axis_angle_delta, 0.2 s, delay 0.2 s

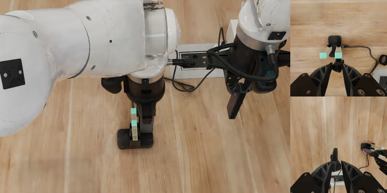R 453 -190 231, 0 -1 -100, -1 100 -1, 21. L 470 -15 114, -1 0 -100, 100 2 -1, 21. Camera 79 -1 801, 53 -1 -85, -3 -100 0

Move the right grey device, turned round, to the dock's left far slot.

right position: 0.0 0.0 0.0; rotation: -0.62 0.78 0.01 0.1; gripper: 0.0
left position: 0.0 0.0 -0.4; rotation: 0.50 -0.64 -0.58 0.4; gripper: 0.0
